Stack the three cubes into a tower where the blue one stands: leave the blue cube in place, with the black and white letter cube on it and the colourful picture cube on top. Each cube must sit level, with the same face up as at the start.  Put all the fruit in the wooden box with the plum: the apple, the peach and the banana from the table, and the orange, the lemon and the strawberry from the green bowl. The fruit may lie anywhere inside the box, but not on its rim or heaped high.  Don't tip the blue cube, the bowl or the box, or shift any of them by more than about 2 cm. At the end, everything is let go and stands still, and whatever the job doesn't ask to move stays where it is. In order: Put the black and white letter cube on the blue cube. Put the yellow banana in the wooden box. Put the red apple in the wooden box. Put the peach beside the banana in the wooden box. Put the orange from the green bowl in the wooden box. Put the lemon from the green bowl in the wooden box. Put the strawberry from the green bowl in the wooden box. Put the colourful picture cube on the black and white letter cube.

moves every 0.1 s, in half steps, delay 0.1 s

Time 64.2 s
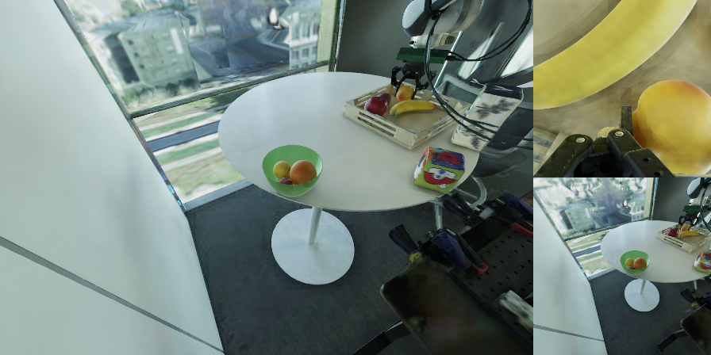C546 R627603457500600496419502559056e627490349

R502508522507500499490
R503510520507500499490
R502510522507500499490
R502504522510500499490
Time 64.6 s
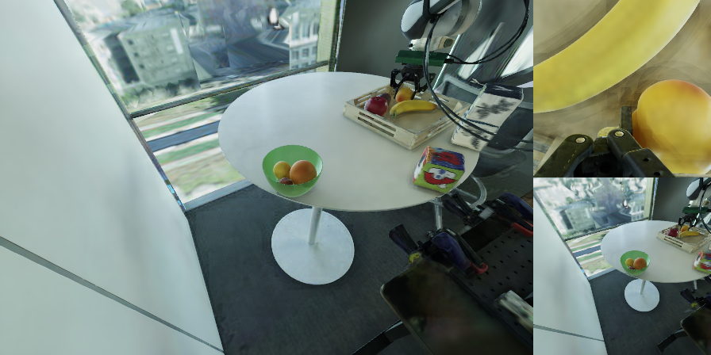C546 R627605457500600496419502559056e627491349

R502502522508502498490
R501502519507502499517
R502502517507502499517
R502502517507502499517
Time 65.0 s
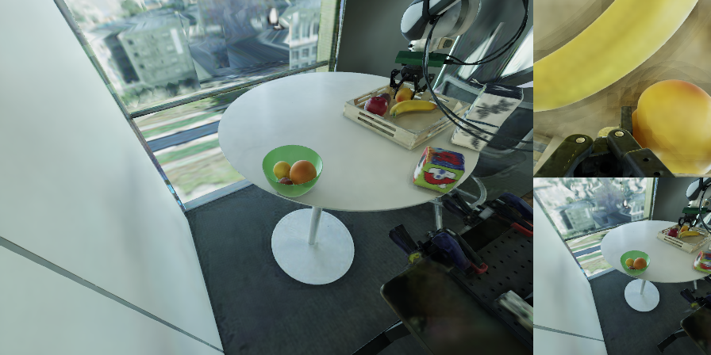C546 R627606457499600496419502559059e627492350

R502500517507500499512
R501498514
R500496509
R500496504
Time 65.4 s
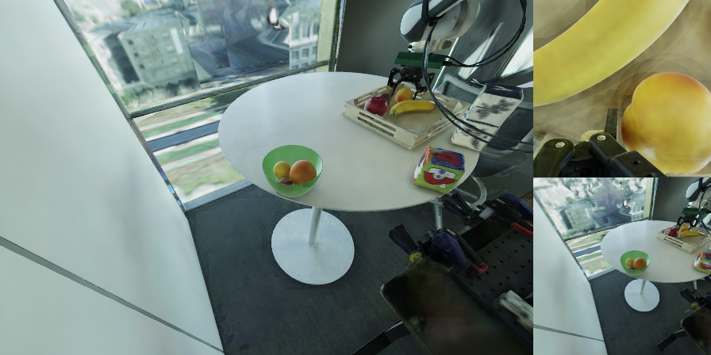C546 R627606459500600499419500559074e627492350

R501496503
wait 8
R500470496498498499500
R498440495498494499500
R478404474497478498500
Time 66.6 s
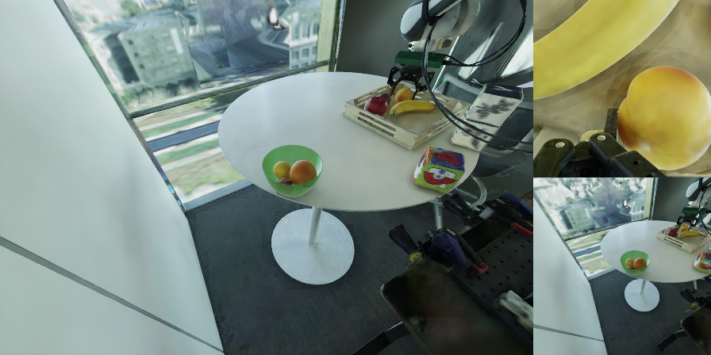C546 R626605460499600500419499559074e627491349

R458376452495462497500
R442388431493458496507
R433412415492458493507
R435440404491462492506
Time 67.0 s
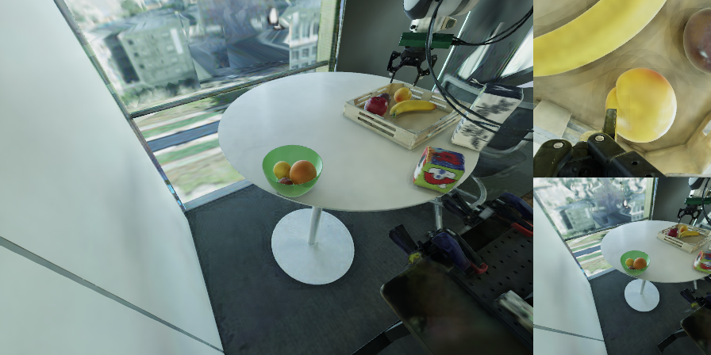C546 R620590458498600500411498546078e626485345

R456466416492470493500
R457478417492470493500
R457482414492468493500
R448482409493466492500
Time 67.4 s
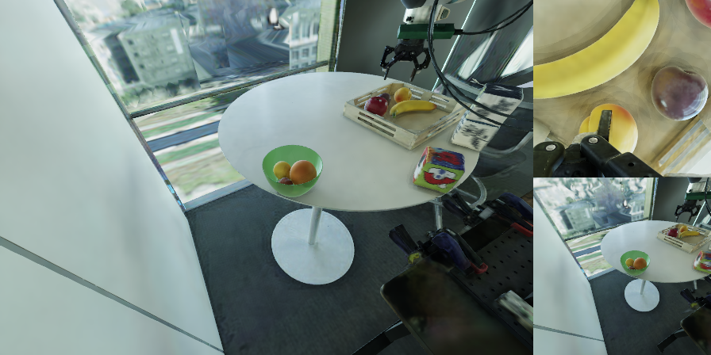C546 R610585450499600498405500532081e624478339

R457484421495472493500
R454484419495472493500
R455488417495468493500
R448490413495466493500
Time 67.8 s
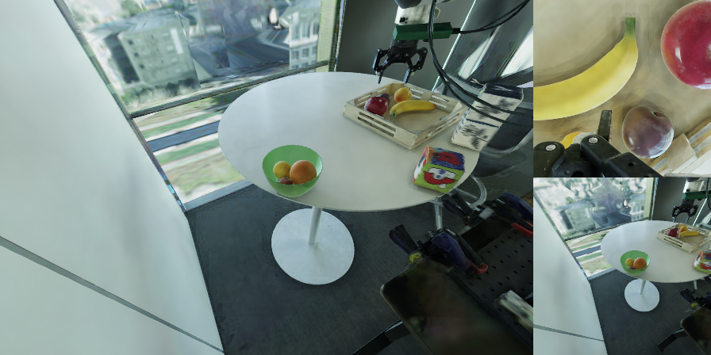C546 R601583441500600495402501518081e622474335

R460492425498472492500
R458492424498470492500
R456492423499468493500
R449492419498466495500
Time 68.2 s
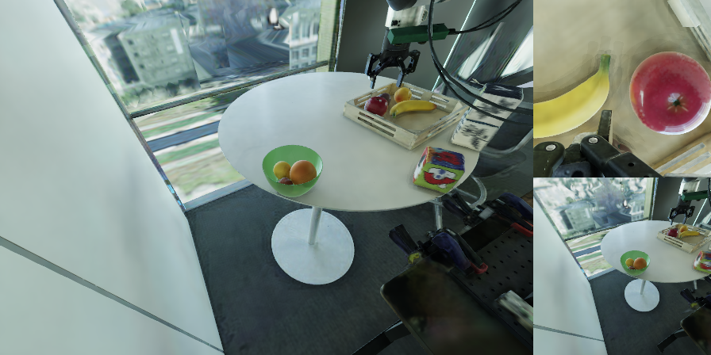C546 R592583433502600493400502504081e620470331

R458492431501472494500
R458494431501470494500
R455494429501468494500
R448496425501464494500
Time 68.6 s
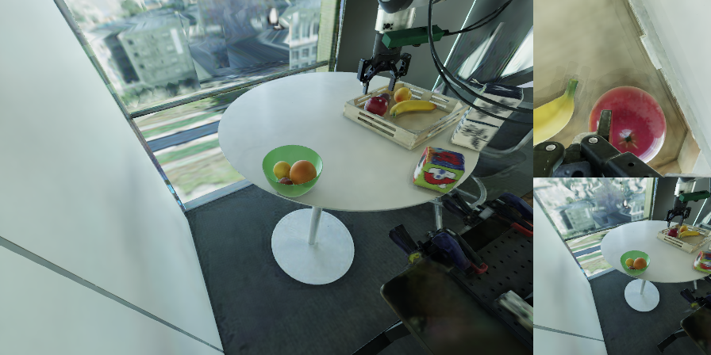C546 R583583424503600491401502490081e619468327

R460494436501472494500
R458494435501470494500
R456494434501468494500
R450494429501464494500
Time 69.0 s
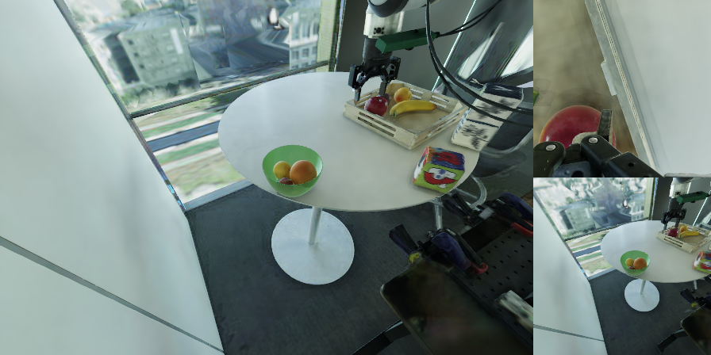C546 R573582415505599490403502475081e617466323

R462494437501472494500
R461494435501470494500
R459494434501468494500
R453494428501466494500
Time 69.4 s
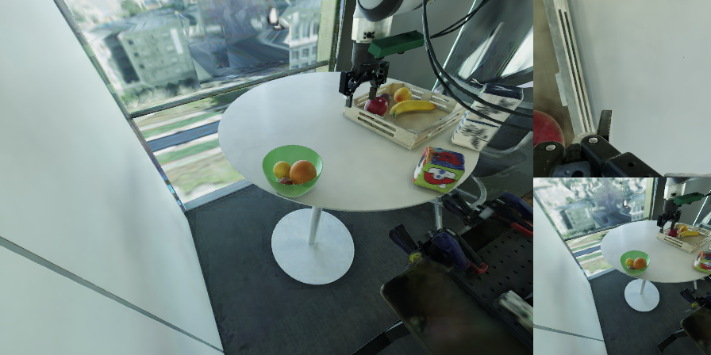C546 R564583407507599490408502462081e615465321

R463494438501472494500
R462494437501470494500
R461494435501468494500
R455494429501464494500
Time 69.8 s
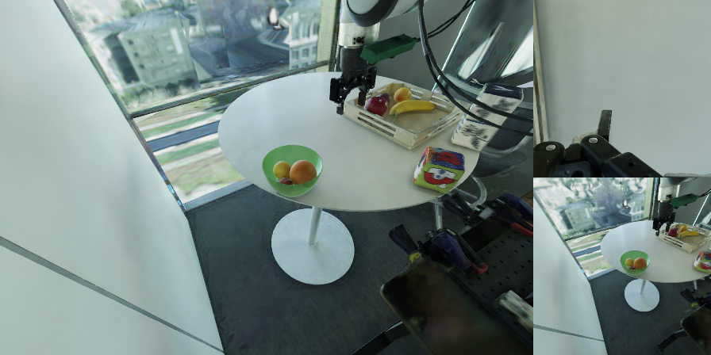C546 R555583399508599490414502449081e613464318

R465492439501470494500
R463492438501470494500
R463492436499468493500
R458492431500466491500
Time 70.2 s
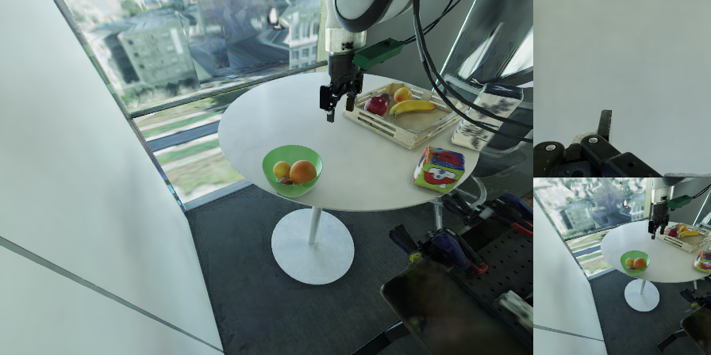C546 R545583391509599490422501437081e610464316

R469492441500470491500
R464492441500470491500
R461492442499468493500
R453492437499466493500
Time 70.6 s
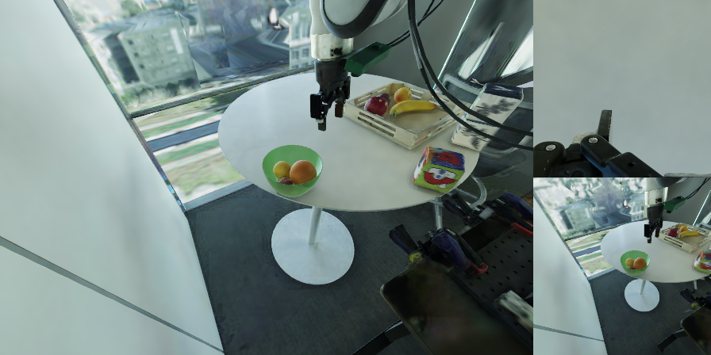C546 R537583382511599490432500427081e608464314

R462494449502470492500
R457494451502470492500
R452498450500468491500
R445500446499466493500
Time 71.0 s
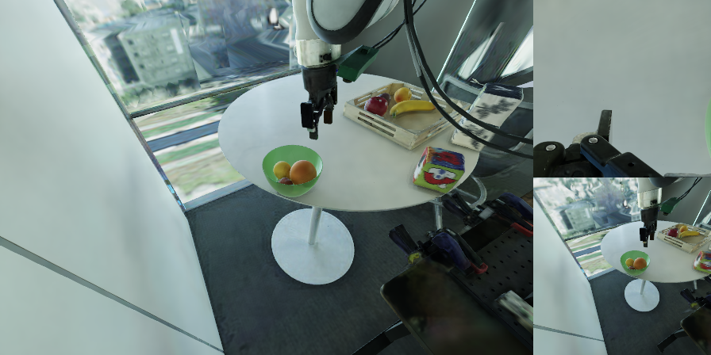C546 R529582373513599491443500418081e606464313

R454502459499472493500
R454506459499470493500
R457508462500470491500
R458508465502472492500
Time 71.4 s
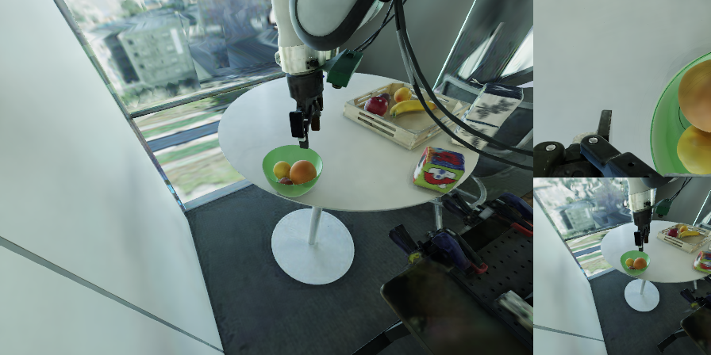C546 R521582365514599491455498411081e603465312

R463508468501474494500
R469506473501478494500
R483504486501484494500
R487506490502484492500
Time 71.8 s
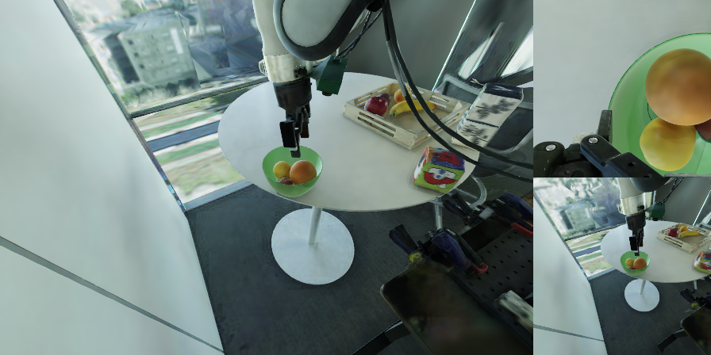C546 R514583359515598492465498406081e600467312

R490506494502484492500
R491508492504484493500
R489510491503484495500
R490510490503484495500
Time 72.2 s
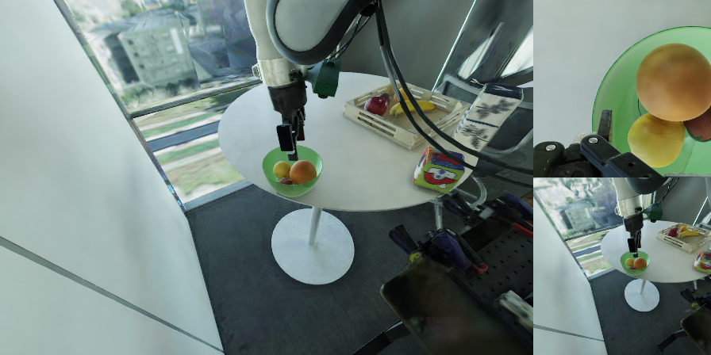C546 R512584357516598492470497405081e598468312

R490510490503482495500
R492508493503484495500
R495506497504488493500
R497502501506492494500
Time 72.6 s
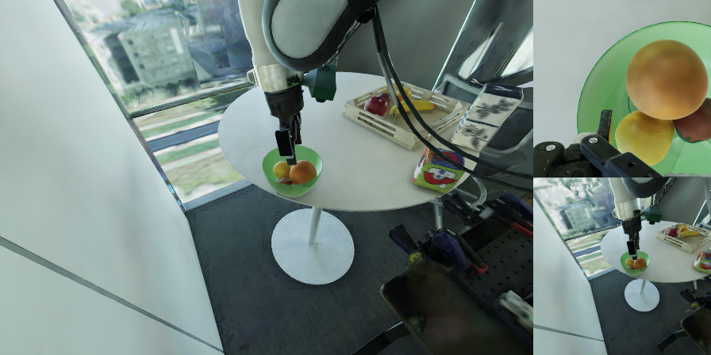C546 R511585355517598492476496403081e597468312

R500500504506494494500
R503500504505496496500
R503500504503496495500
R502500501503496495500
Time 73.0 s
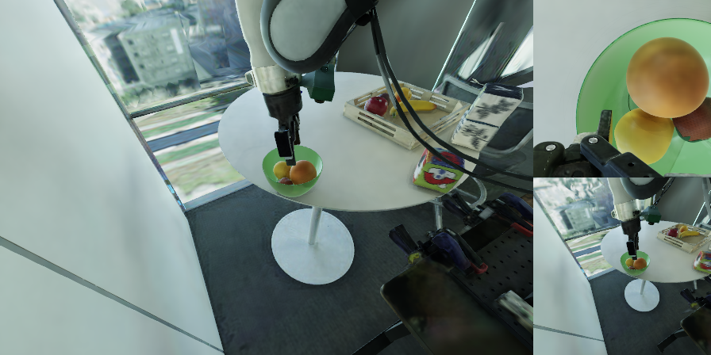C546 R510585355518598493478497403081e597469312

hold
hold
hold
hold
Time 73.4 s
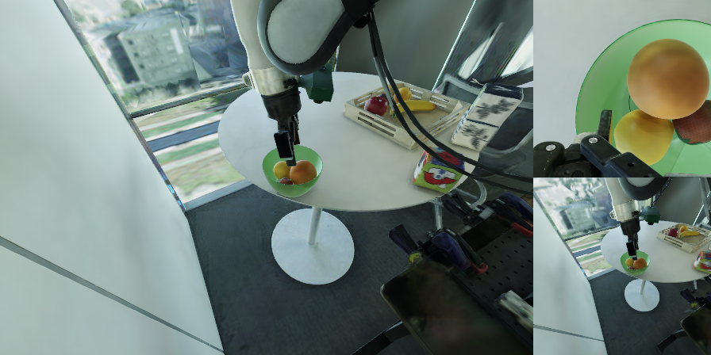C546 R510585355520598494480499402081e596469312

hold
hold
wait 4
R507516492502502501500
R512532482501504503500
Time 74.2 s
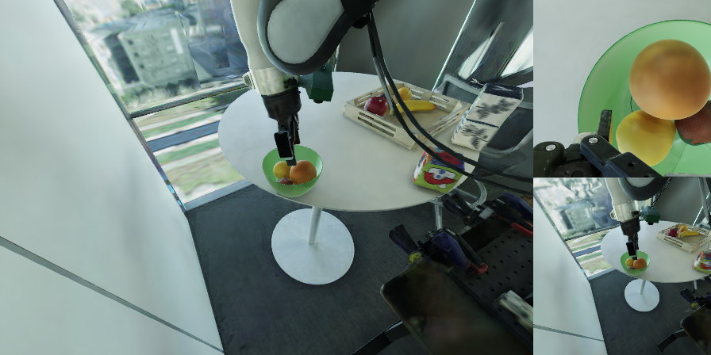C546 R511585355520598495479499402081e596469312

R515546481
R517556482504504505500
R516558488503502506500
R514552492504502505500
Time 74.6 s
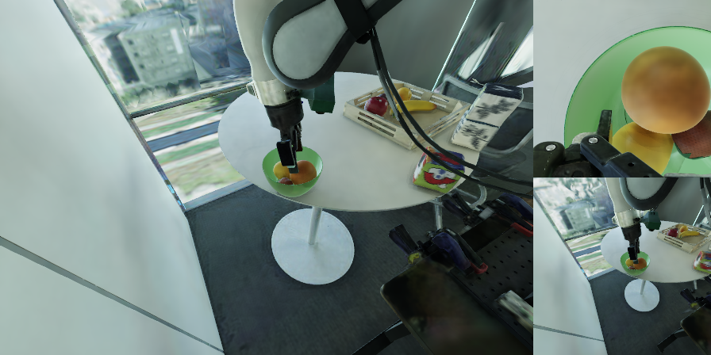C546 R512591353520598494478499403081e596470313

R510538494504502505500
R506530497
R505526498
R505524498
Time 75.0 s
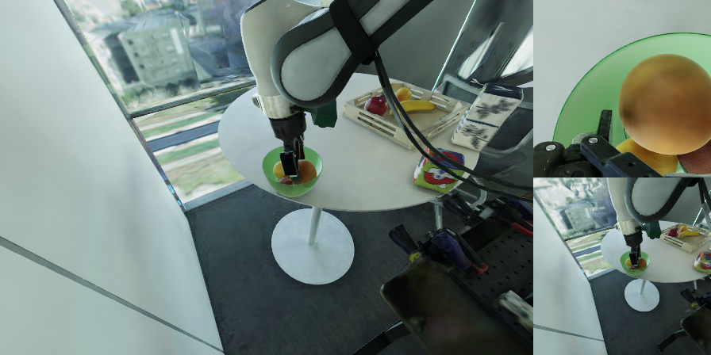C546 R514596353520598495477499403081e595471313

R505526498
R505526498
R504522497
R504520497
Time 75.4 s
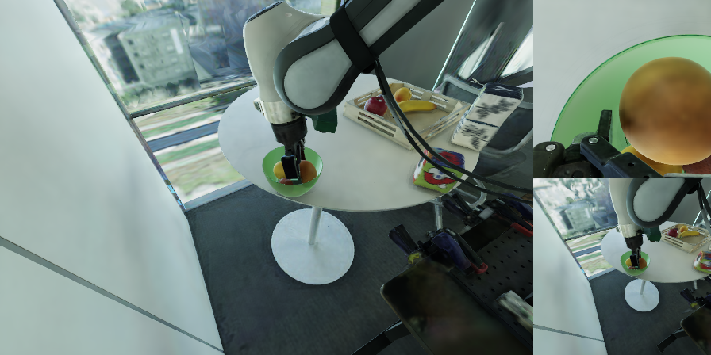C546 R514599353520598495477500403081e594471314

R504518497
R502514497
R502510497
R502508497
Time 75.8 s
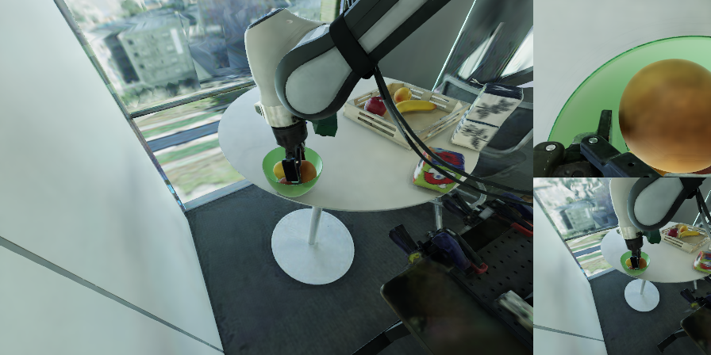C546 R514601353520598495477500403081e594472314

R501506498
R503506499
R504504497
R505500498
